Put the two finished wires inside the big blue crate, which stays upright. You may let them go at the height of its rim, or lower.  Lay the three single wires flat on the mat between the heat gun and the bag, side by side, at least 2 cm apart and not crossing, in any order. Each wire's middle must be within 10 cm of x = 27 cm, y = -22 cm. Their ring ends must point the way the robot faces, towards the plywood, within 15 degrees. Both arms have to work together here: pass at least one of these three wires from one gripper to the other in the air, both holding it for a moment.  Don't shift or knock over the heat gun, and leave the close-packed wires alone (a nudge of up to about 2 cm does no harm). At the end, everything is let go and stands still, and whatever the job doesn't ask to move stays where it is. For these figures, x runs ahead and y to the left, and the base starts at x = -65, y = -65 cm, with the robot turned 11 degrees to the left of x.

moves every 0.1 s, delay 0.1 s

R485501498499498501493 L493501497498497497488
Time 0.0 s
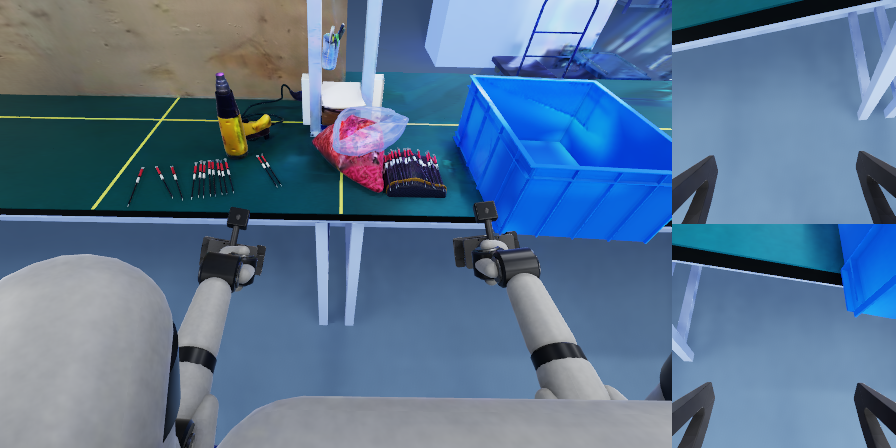C546 R589654385517563576597477497090e573604267 L441659384484566573597524499089e453605267

R471503496498496501493 L487502494497494495488
R463504496497494502495 L484502493497493494493
R464505495497495502491 L487502494497494494485
R466504495497495501491e487505497 L486503493496494493485
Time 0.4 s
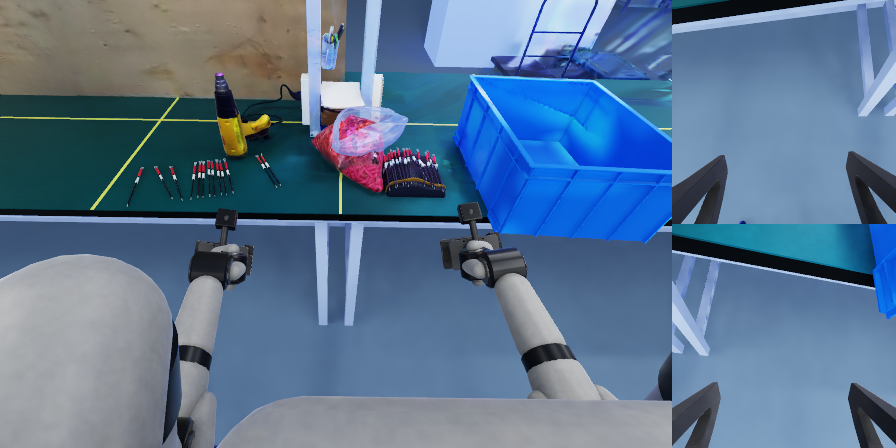C546 R578655384510566575598480504078e571605266 L435660381482571569598518506070e453605268

R461504495498494502495e485505497 L485503494496493493492
R471504495498496502500 L491502496497495495500e507501504
R473504495498496501491 L492501497497496495486e507500505
R470503495497495501491 L489500496497495494486
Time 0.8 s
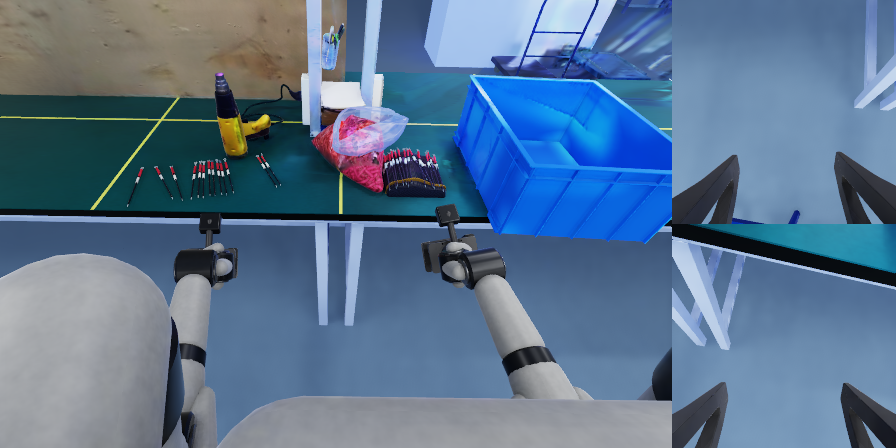C546 R566657383504568574598483510069e567606266 L429663378483576563598511513055e454605269

R461503495497494502495 L483500495497493494492
R474501497498496501500 L489500498498495495500
R475501498499497501492 L492501497498495495486
R471503496498496500491e486502501 L489501496497494493486
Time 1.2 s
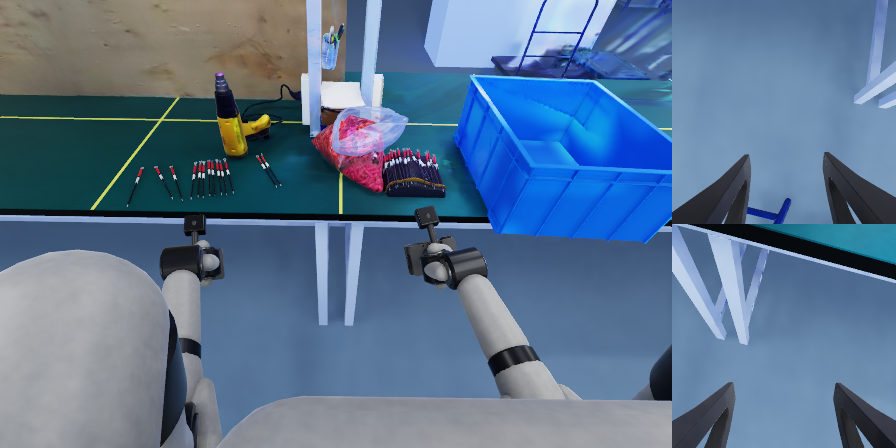C546 R553658382498570572598486517060e564606267 L423663375483579558598506521040e455604271

R461504495497494501495 L485501495496493493492
R472505495497496502500 L491499499498496495500
R474507495497496501491 L499498502
R470506495497495501491 L503499502
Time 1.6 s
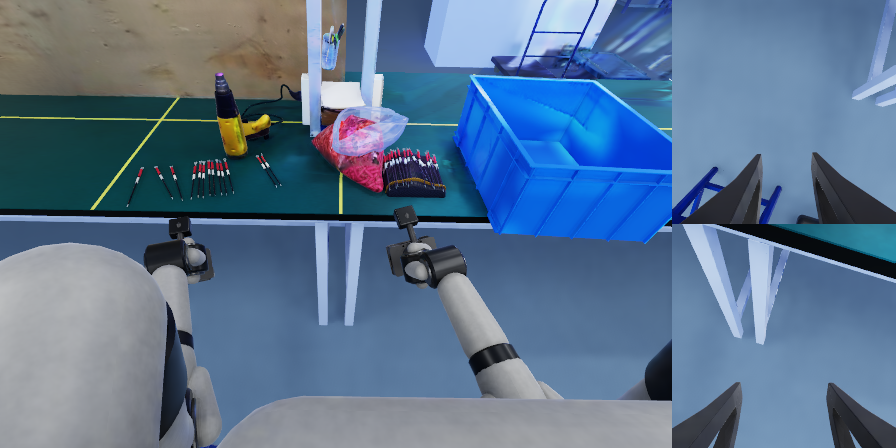C546 R541658382492571570597488523051e560606268 L418664374484582554596501528031e454603273

R461507494496494502495 L502499501
R473502498498496501500 L502499501
R475501498499496501492 L501499501
R471503497498495501491 L501499501
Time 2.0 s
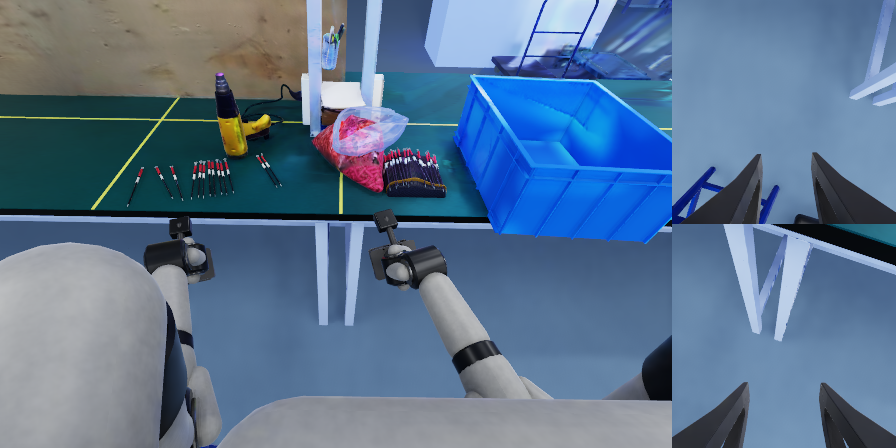C546 R529660380486573567595492529042e556606269 L419664374484582554596500528031e454603273

R461505495497494501494
R473501498498496501500
R474500499498496501491
R470502498498495501491
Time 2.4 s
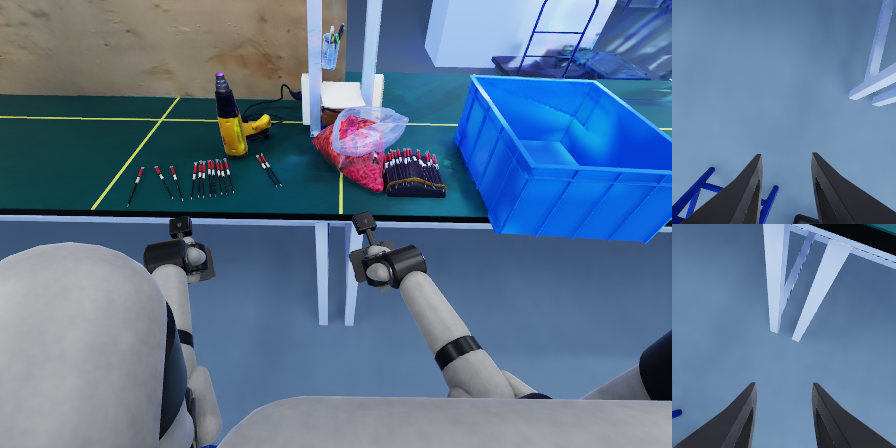C546 R517661379480574564594495535031e552605272 L419664374484582554596500528031e454603273

R463505495497494501495
R472501497499495501500
R479500499499496501492
R481501499499497500492
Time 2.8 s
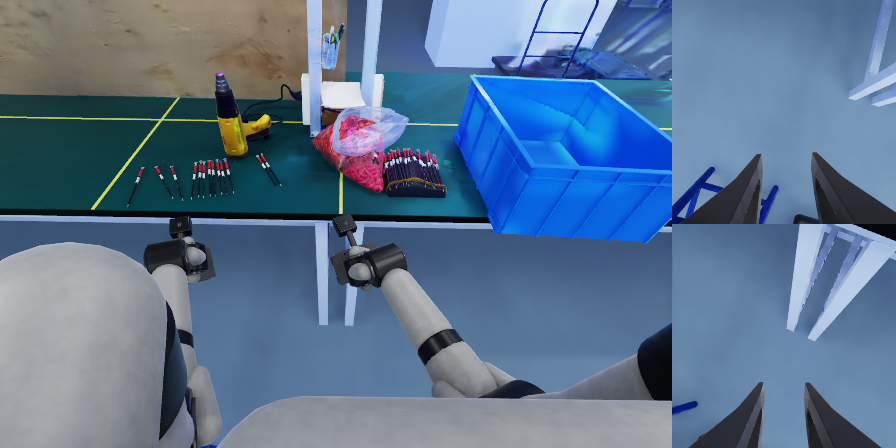C546 R506663377474576560591499541023e549603274 L419664374484582554596500528031e454603273

R480501499499497500495
R483499500500497500500
R489498502
R490499501501498500500
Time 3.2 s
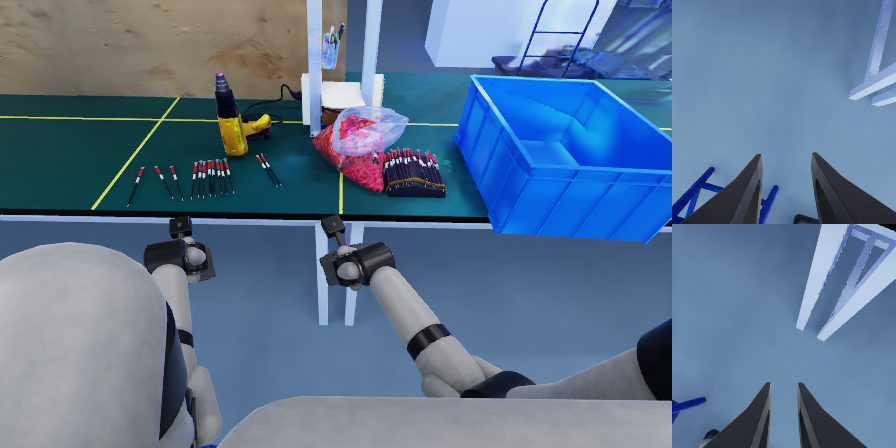C546 R499663377472577557590500544017e546602276 L419664374484582554596500528031e454603273

R491500500
R492500500500498500500
R492500500
R491499500500498500500
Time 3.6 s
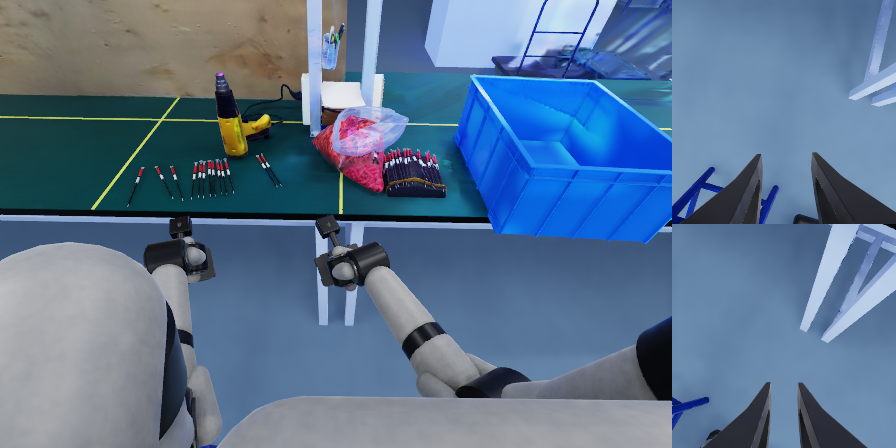C546 R497664377471577557589501545017e545602277 L419664374484582554596500528031e454603273

R493499500
R497499501
hold
hold
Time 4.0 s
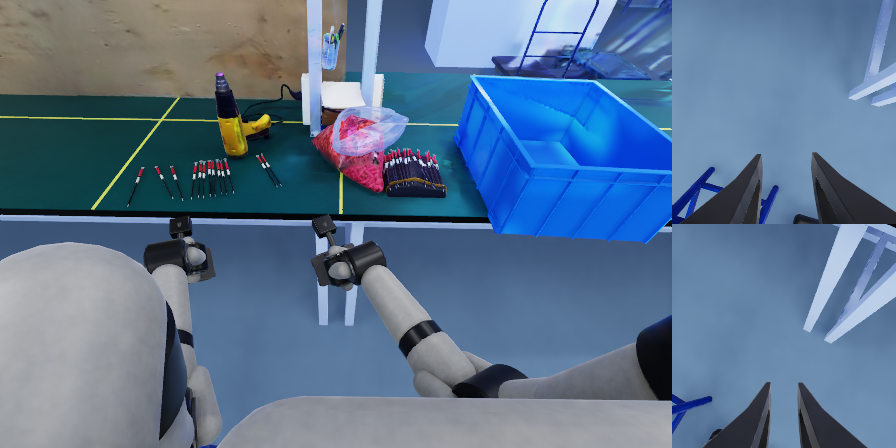C546 R495664376470577556589501546017e544601278 L419664374484582554596500528031e454603273

hold
B505501501
B510501502
B514502503
B518502503
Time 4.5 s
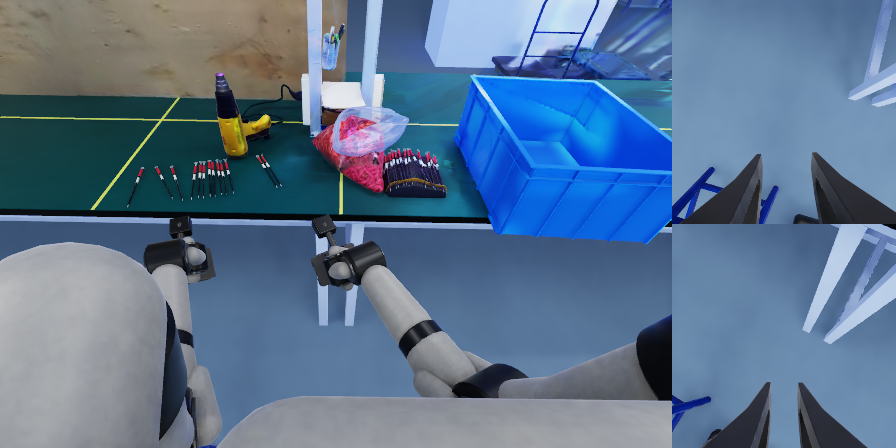C546 R495664378470577556589501546017e544601279 L419664375484582554596500528031e454603274

B519503504
B520503504
B520503504
B520503504
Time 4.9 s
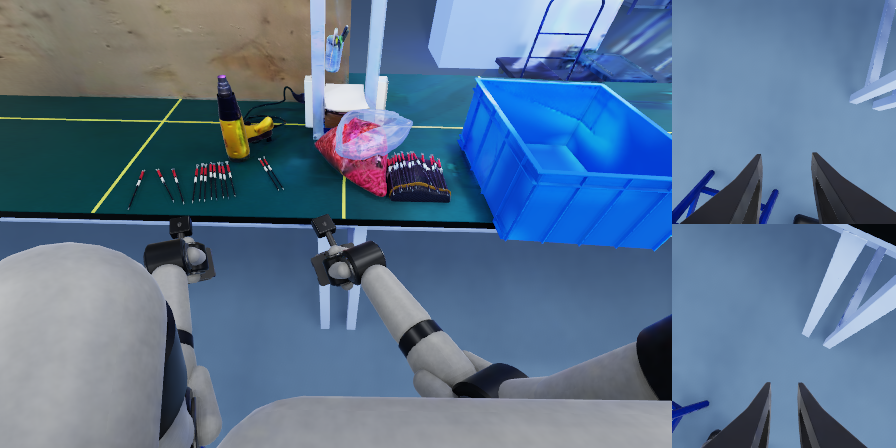C545 R495662376469577556588501548017e546600277 L420663372484582554596500529031e456602271

B519503503
B519503503
B519503503
B519503504
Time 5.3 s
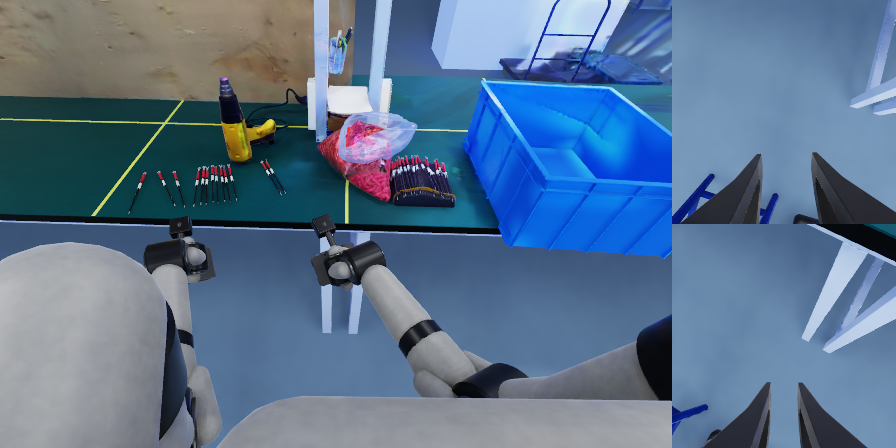C545 R491659374469577556588501548017e542597276 L415659371484582554596500529031e452598270

B520503504
B520503504
B520503504
B520503503
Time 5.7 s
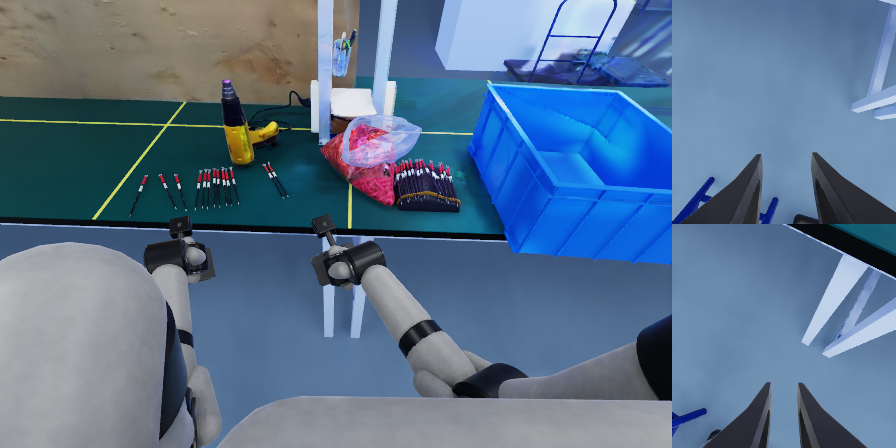C545 R496660380469577556588501548017e547598282 L420661376484582554596500529031e457599276

B520503503
B519503503
B519503504
B519503504
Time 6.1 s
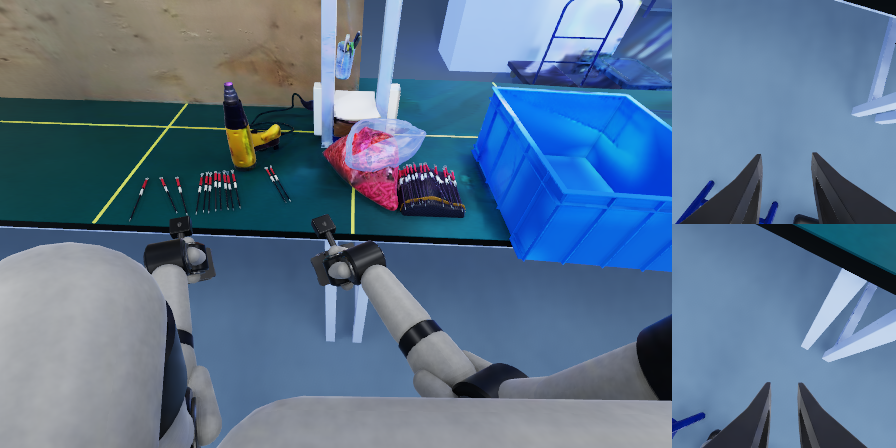C546 R495663371469577556588501548017e546600273 L419663367484582554596500529031e456602266

B519503504
B520503504
B520503503
B520503503
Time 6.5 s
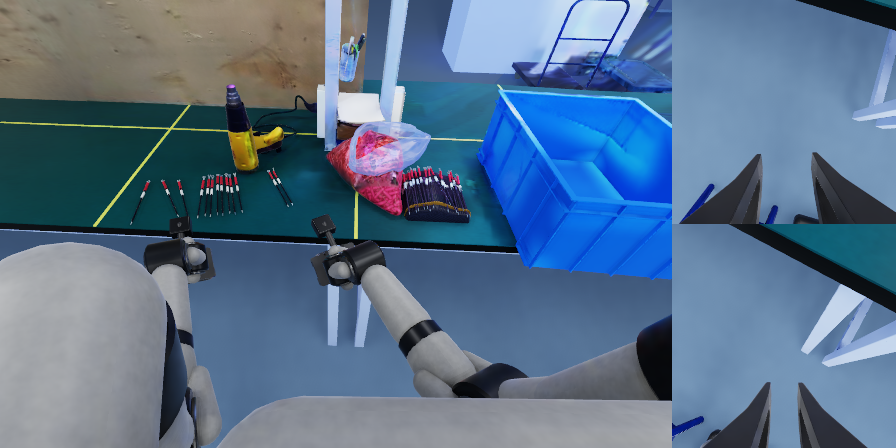C545 R493661382469577556588501547017e544599284 L417662378484582554596500529031e454600278

B520503504
B519503504
B519503504
B519503503
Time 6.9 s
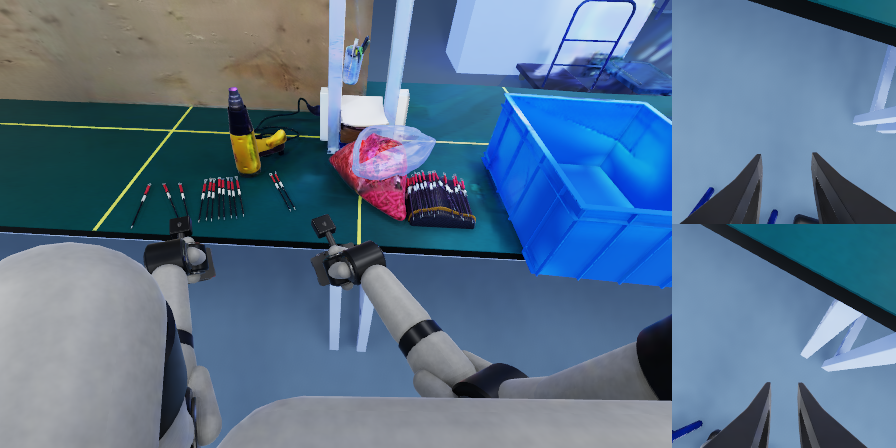C545 R495663377469577556588501548017e546601278 L419664372484582554596500529031e456602272

B520503503
B520503503
B520503504
B520503504
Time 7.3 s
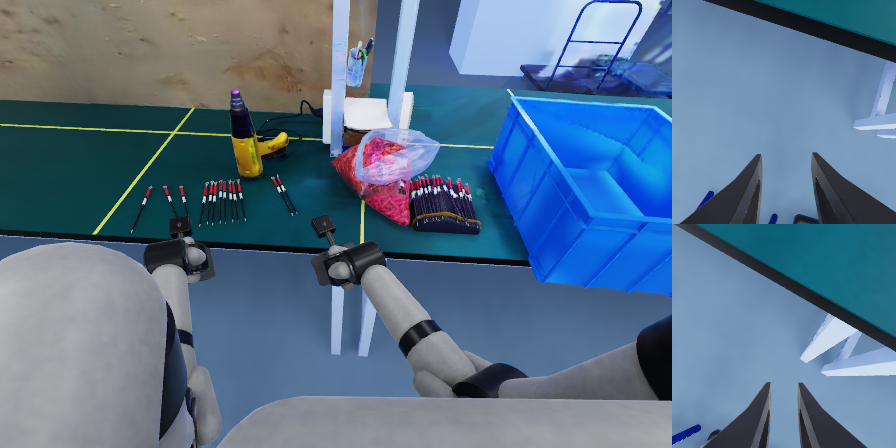C546 R495664376469577556588501547017e546601277 L420664372484582554596500529031e456603271

B519503504
B519503504
B519503503
B520503503
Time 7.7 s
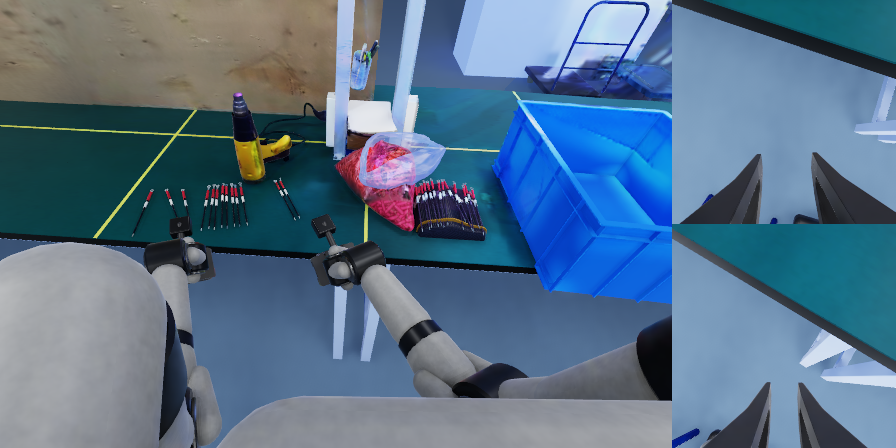C545 R496662378469577556588501548017e547600280 L420662374483582554596500530031e458601274

B520503503
B520503504
B520503504
B519503504
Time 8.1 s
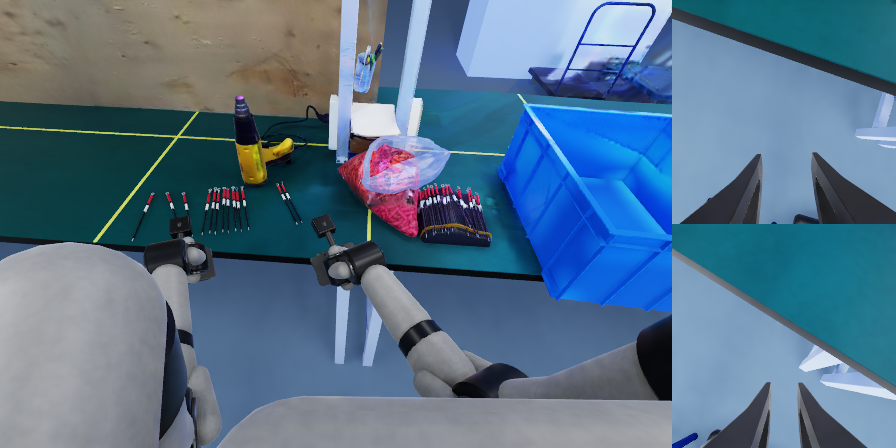C546 R496663376469577556588501548017e547600278 L420663372484582554596500529031e457602272

B519503504
B519503503
B520503503
B520503503
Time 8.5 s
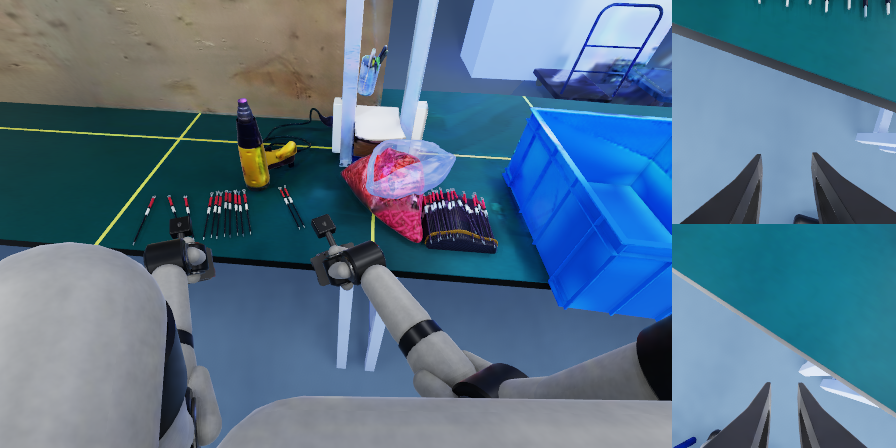C545 R492660378469577556588501547017e542598280 L416661375484582554596500528031e452599274

B520503504
B520503504
B519503504
B519503504
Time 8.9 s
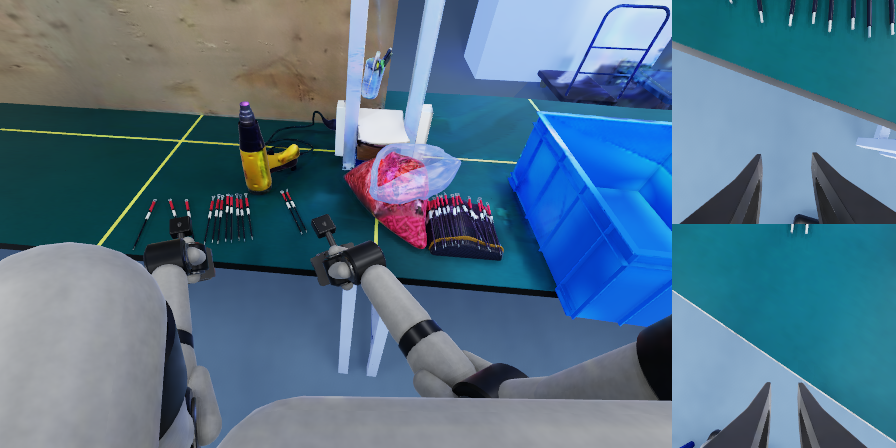C545 R496665378468577556587501549017e548602280 L420665373483582554595500530031e458604273

B519502503
B520502503
B520502503
B520503504
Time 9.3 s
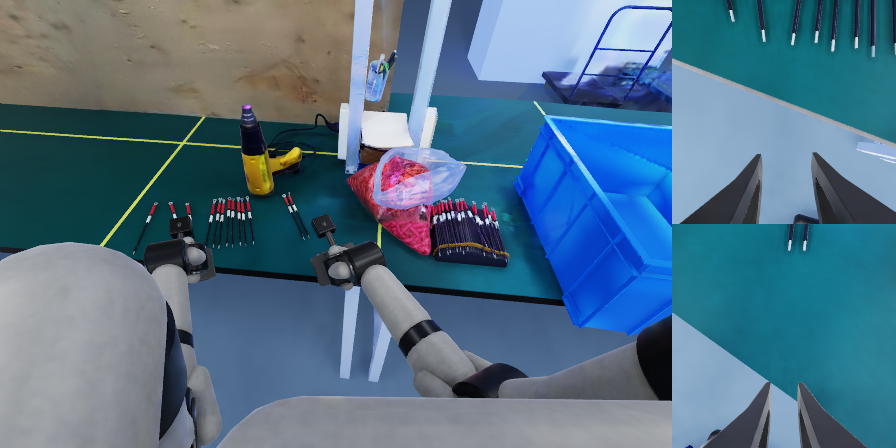C546 R493664375470577557589501546017e542601275 L417664372485582555596500527031e452603271

B520503504
B520503504
B519503504
B519503503
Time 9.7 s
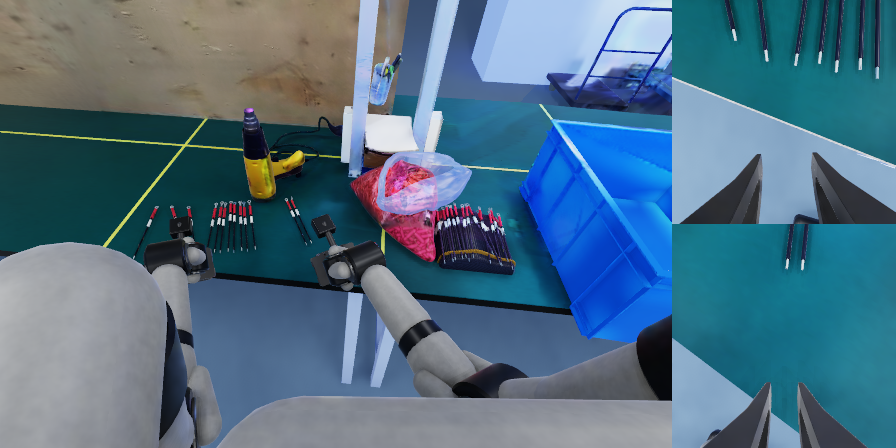C545 R494660378469577556588501548017e545597280 L418660373483582554595500530031e456599273

B519503503
B519503504
B520503504
B520503504
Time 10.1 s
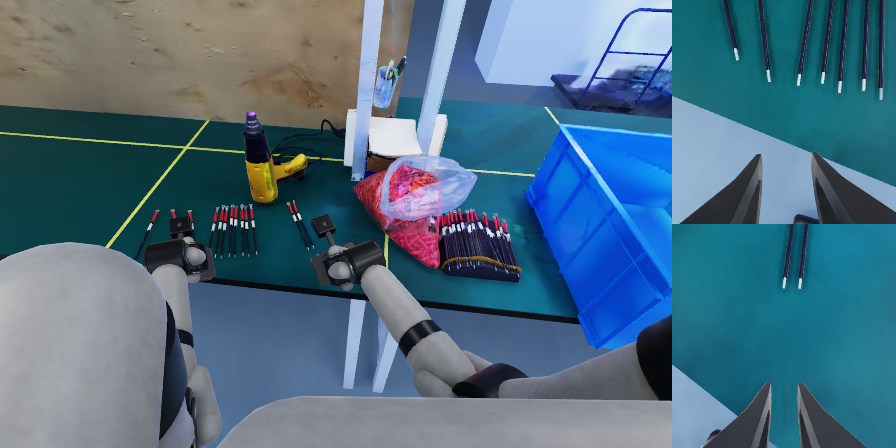C545 R494662378469577556588501548017e546600280 L418662373483582554596500529031e456601273

B520503504
B520503503
B520503503
B520503503
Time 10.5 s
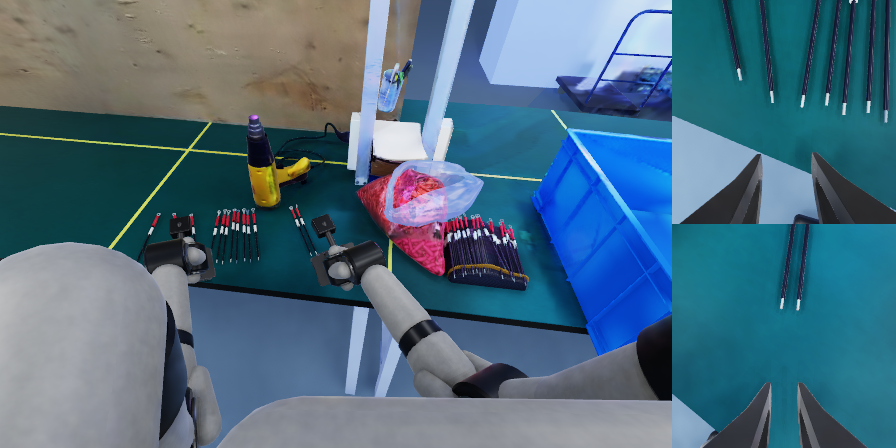C545 R495660378469577556588501548017e546597280 L419660374484582554596500529031e456599274

B520503504
B519503504
B519503504
B519503504
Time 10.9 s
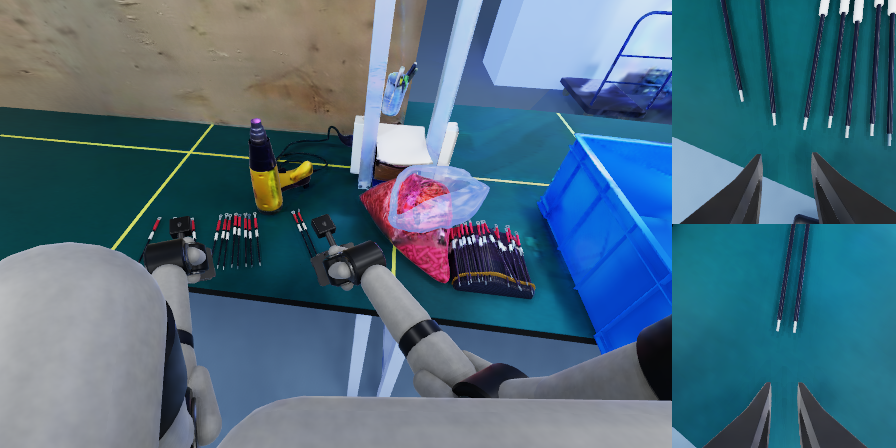C546 R496661376469577556588501548017e547599278 L420662372484582554596500529031e457601272

B519503503
B520503503
B520503504
B520503504
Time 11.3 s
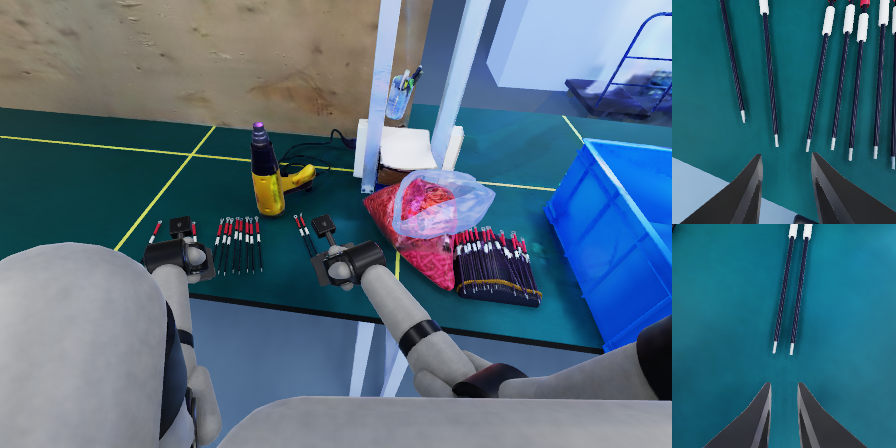C545 R494664375468577556587501549017e545601277 L418664370483582554595500530031e456603270

B520503504
B520503504
B519502503
B519502503
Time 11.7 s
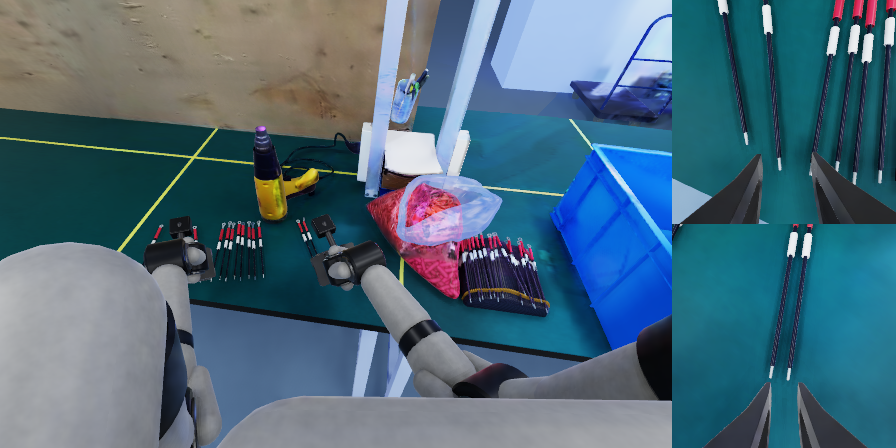C546 R494663374469577556588501547017e544601276 L418664371484582554596500528031e454602270

B519503503
B520503504
B520503504
B520503504
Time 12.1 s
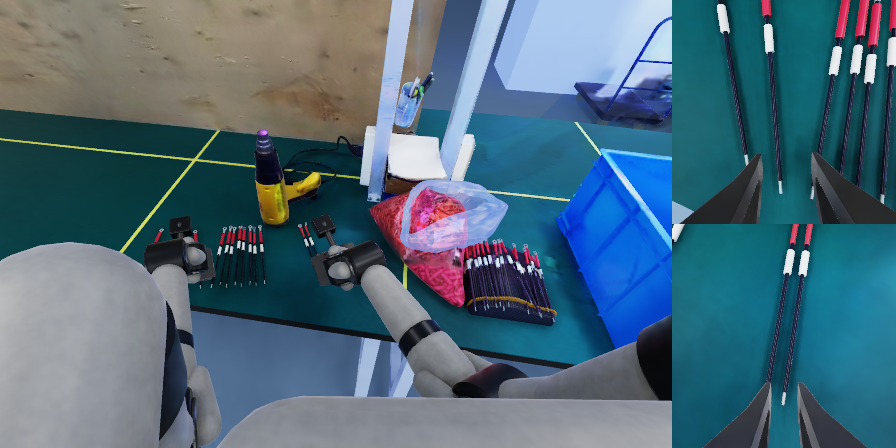C546 R498662375469577556588501547017e548600276 L422663371484582554596500529031e458602270

B520503503
B520503503
B520503504
B519503504
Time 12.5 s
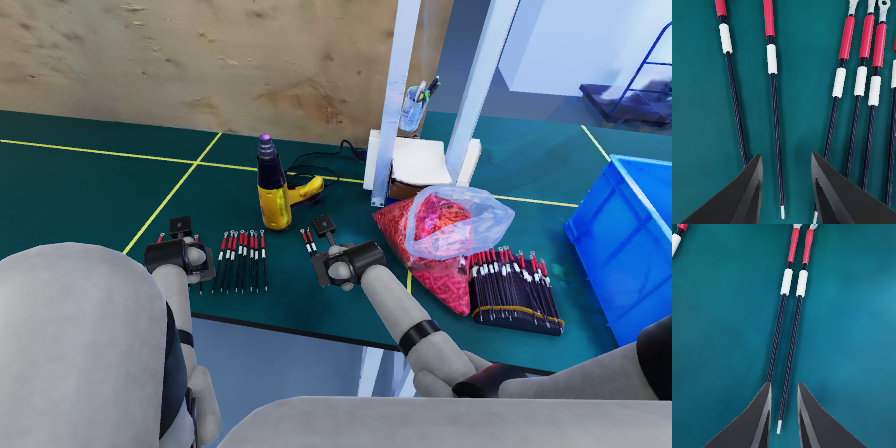C545 R496662376469577556588501548017e548600278 L420663372483582554596500530031e458601271

B519503504
B519503503
B520503503
B520503504
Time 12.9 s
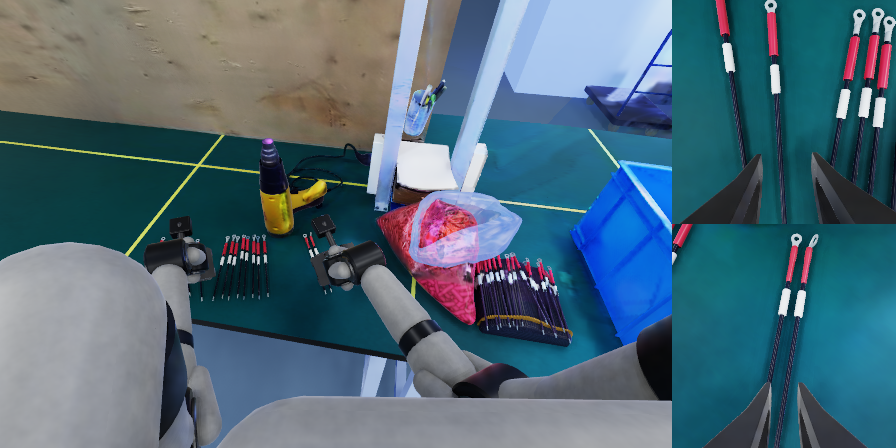C545 R499662376469577556588501547017e549599278 L423662373484582554596500528031e459601272

B520502504
B520502504
B520502504
B520503503
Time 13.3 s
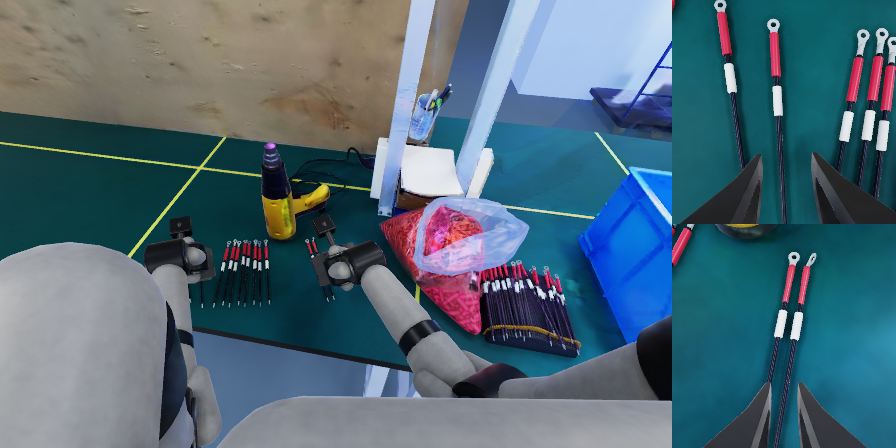C546 R498663374470577556588501547017e547600275 L422663371484582554596500528031e457602270

B520503503
B519503503
B519503504
B519503504
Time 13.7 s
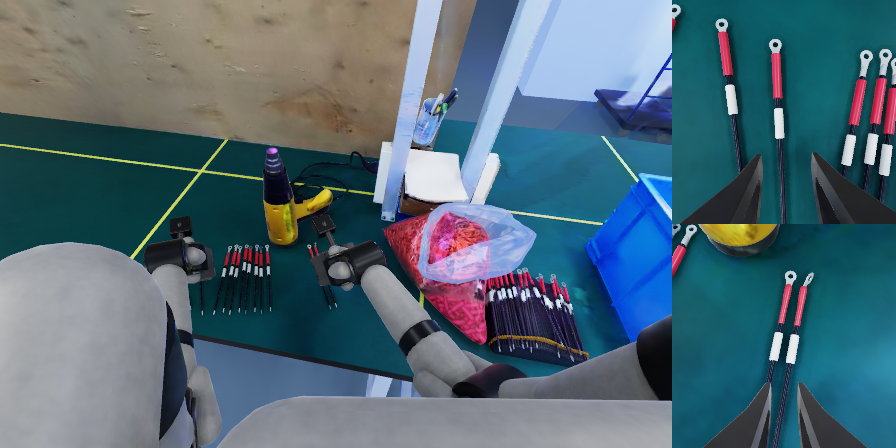C544 R498658380469577556588501548017e549596281 L422659375483582554596500529031e459598275

B520503504
B520503503
B520503503
B520503504
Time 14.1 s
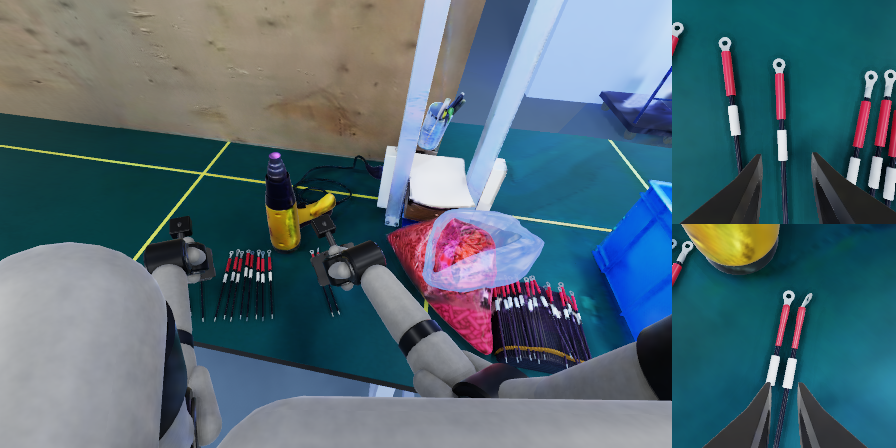C546 R494663374469577556588501547017e544600276 L418663370484582554596500529031e454602270

B519503504
B519503504
B519503504
B520503503
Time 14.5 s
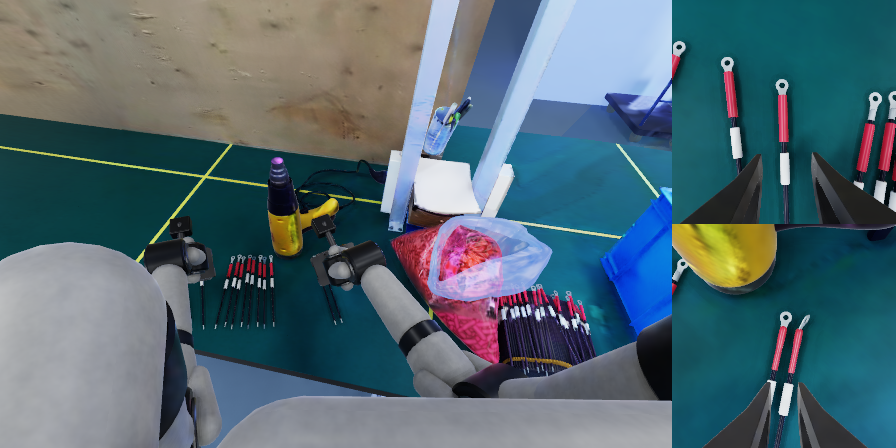C545 R493662381469577556588501547017e543599283 L417662378484582554596500529031e453601277

B520502503
B515502502
B510501502
B505501501
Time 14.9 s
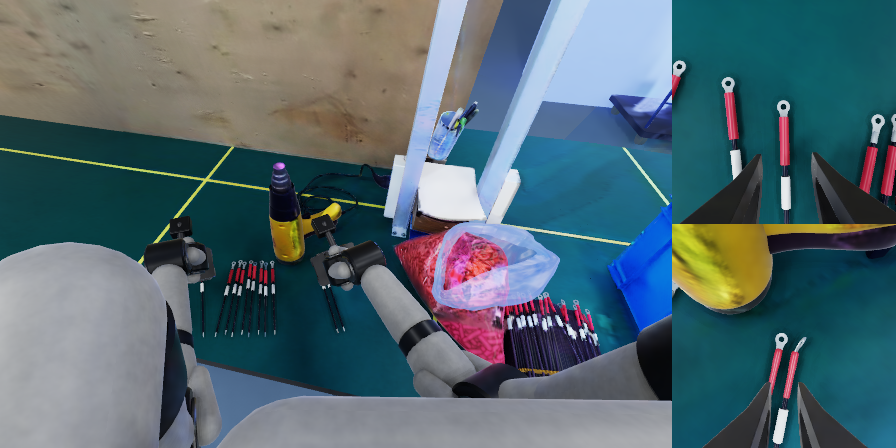C545 R495663377469577556588501547017e546600278 L419663373484582554596500529031e456602272

hold
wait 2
R504503491500503500500
R508505483500506500500
R507506485500505500500
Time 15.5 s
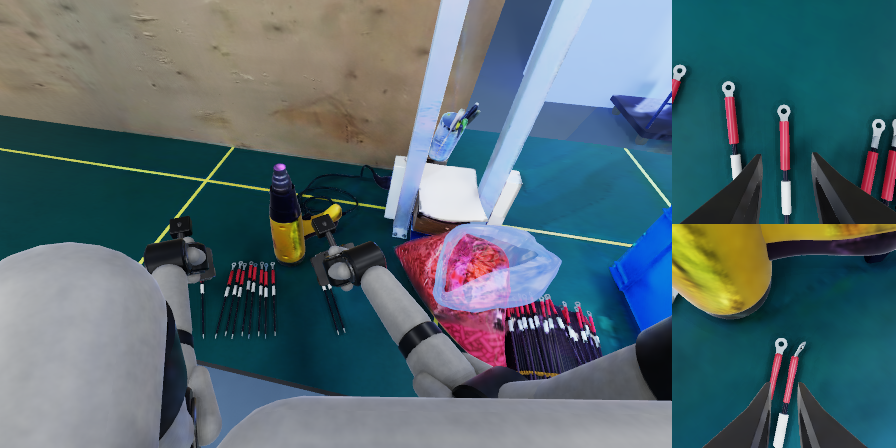C545 R496661375470575559590501544017e546601275 L419663373484582554596500529031e456602272

R508511483498505500500
R508507485499505499500
R508505486500505499500
R507506487499504499500e492507481
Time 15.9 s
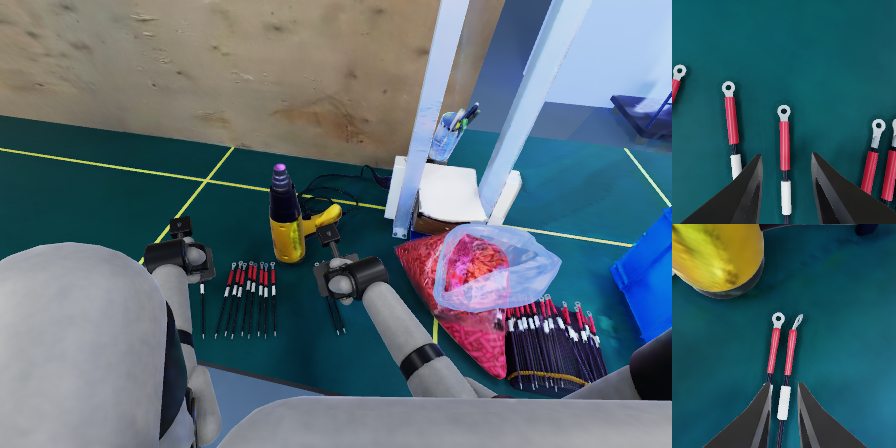C546 R495665370474576560592501539017e543606269 L417664373484582554596500529031e453603272

R505505491499503500500e491505485
R502504492
R504503495
R505502496
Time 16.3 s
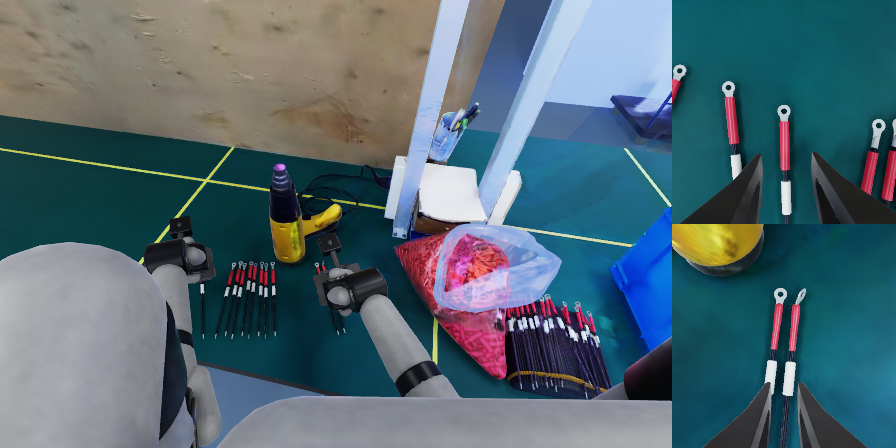C546 R496666367475576560593501538017e541607265 L417664373484582554596500529031e453603272

R504504495e501502495 Le500500500
R504505494e500502493
R504503495
R504502496
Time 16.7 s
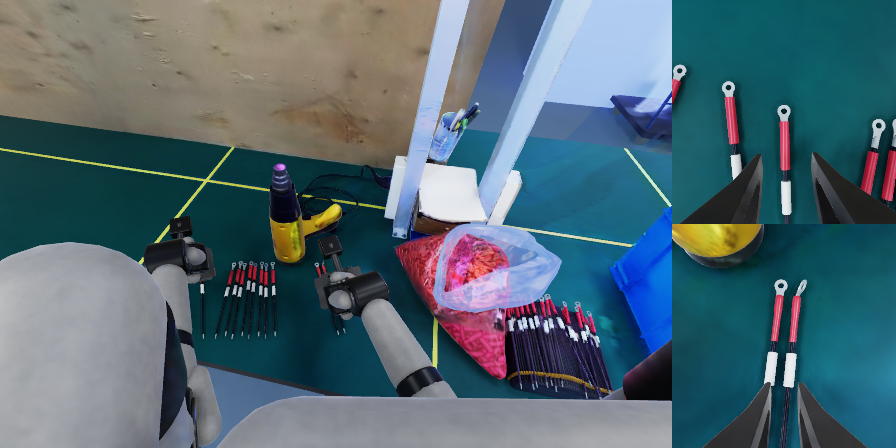C546 R496668365475577559593502538017e541608264 L417664373484582554596500529031e453603272

R504502498
R503501500
R503500500
R503500500
R503500500
R502500500
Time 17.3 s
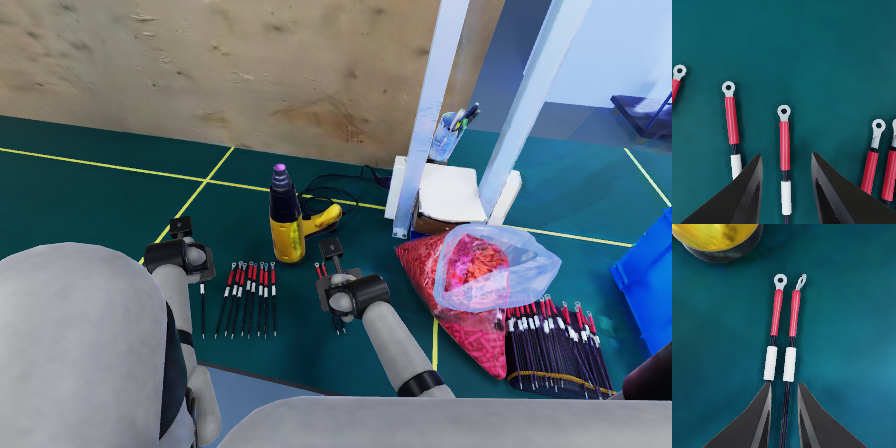C546 R497668364475577559593502537017e541608263 L417664373484582554596500529031e453603272

R502501500
hold
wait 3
R502500498
R504502497
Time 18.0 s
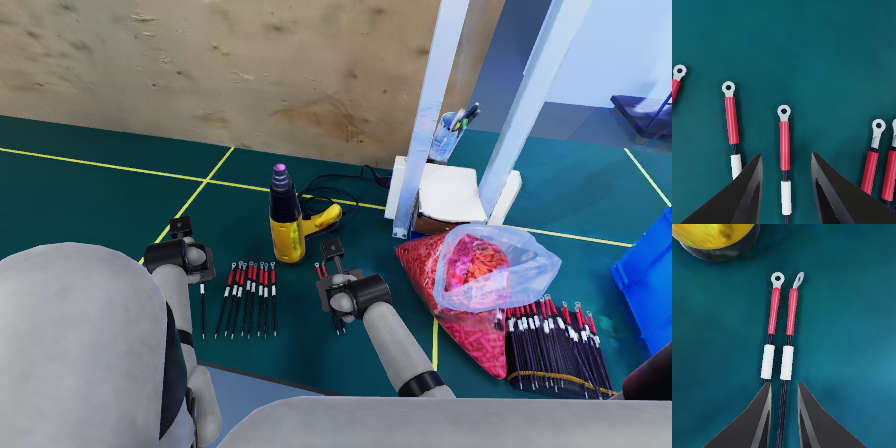C546 R497668364475577559593501537017e542608262 L417664373484582554596500529031e453603272

R503504497
R501505498
R499504500
R499505500
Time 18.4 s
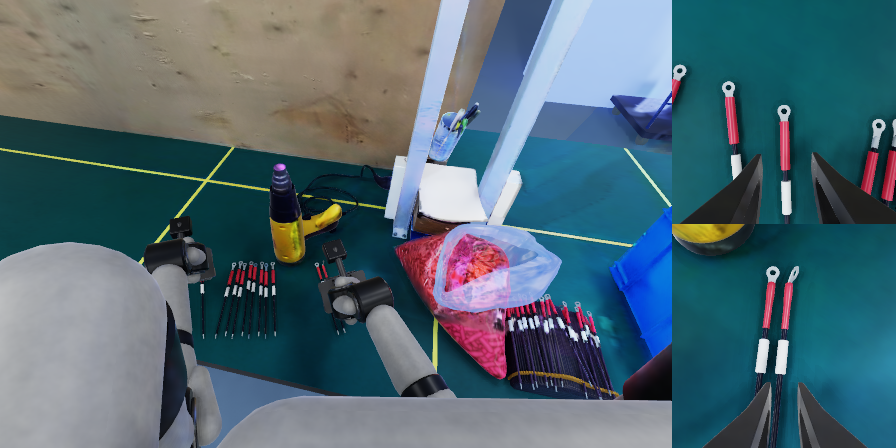C546 R498669364475576560593501537017e542609262 L417664373484582554596500529031e453603272

R499506499
R499504500
R499503500
R499503500
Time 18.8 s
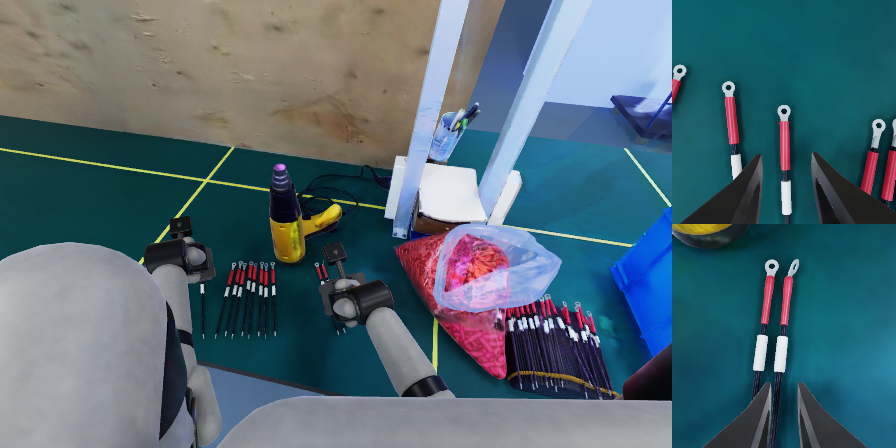C546 R499671363475577559593501537017e542609262 L417664373484582554596500529031e453603272

R499503501
R499503500
R498502501
R498502501
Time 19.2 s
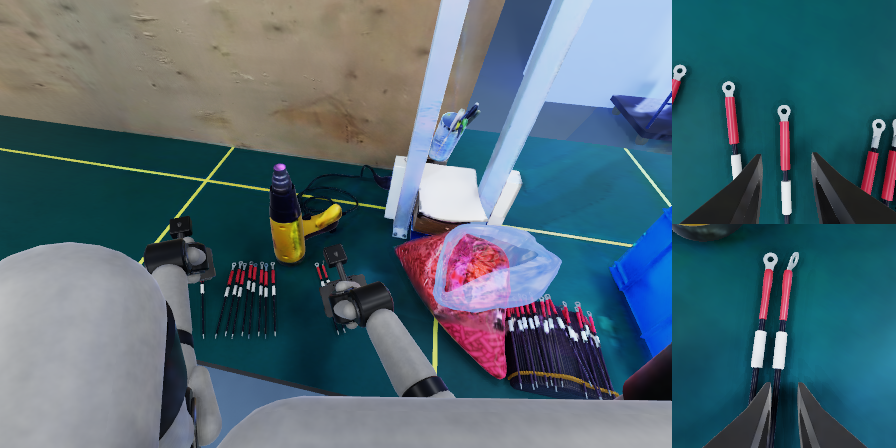C546 R499672363475577559593501537017e542609262 L417664373484582554596500529031e453603272

R498503501
R498502501
R498502501
R498503501
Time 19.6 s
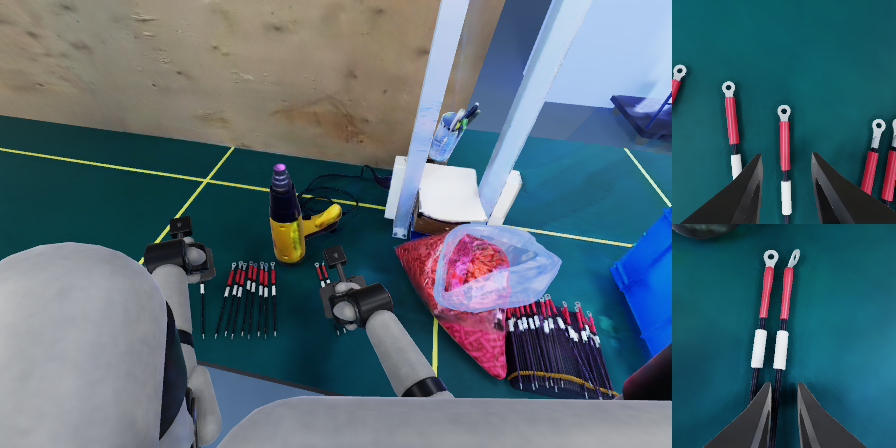C546 R499673363475577559593501537017e542609262 L417664373484582554596500529031e453603272

R499504500
R500500500
R500500500
hold
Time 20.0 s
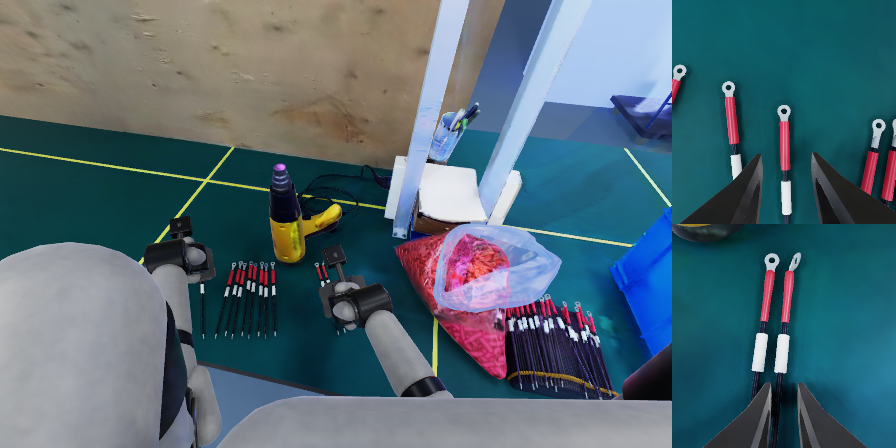C546 R498673363475576560593501537017e542608262 L417664373484582554596500529031e453603272

hold
R499499501500500500484
R499499501500500500484
R500499501501500500494
hold
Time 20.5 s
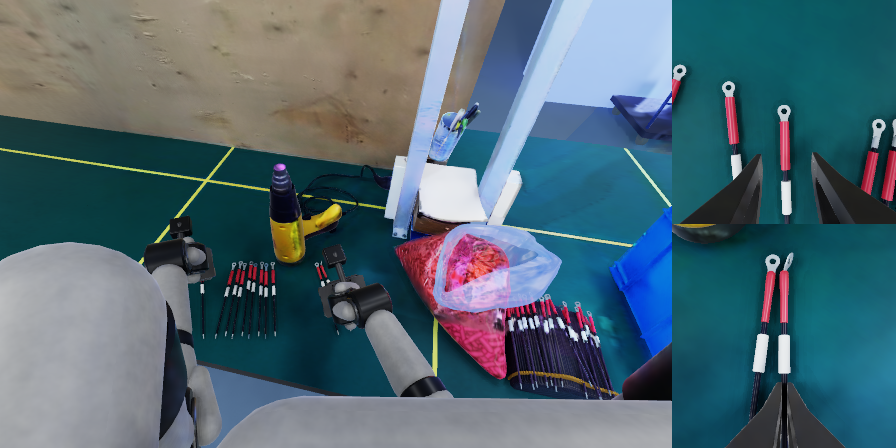C546 R498673364475576560593501537003e542608262 L417664373484582554596500529031e453603272

hold
hold
R500494500
R500488500
R503478500
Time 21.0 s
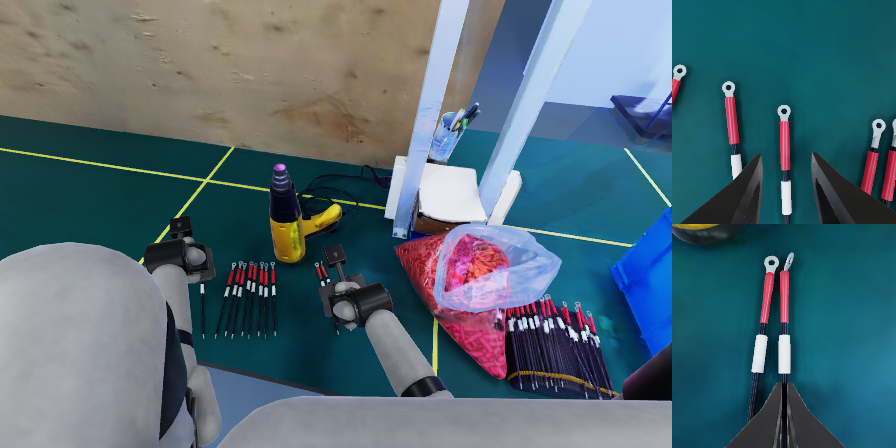C546 R499671364476576560593501537003e542609262 L417664373484582554596500529031e453603272

R503472500
R502481499
R500495498
R498502496
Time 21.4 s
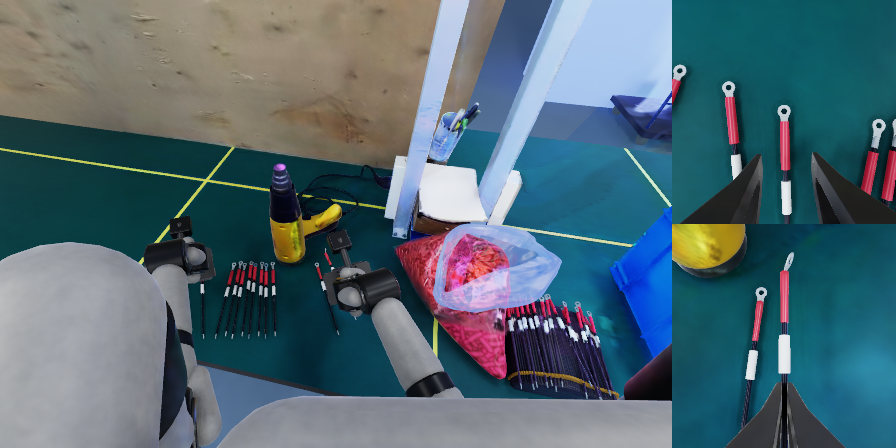C545 R504662365476575561593500536003e546608261 L419663373484582554596500529031e456602272

R498502496
R497502496
R497502496
R498501497
R499501498
hold
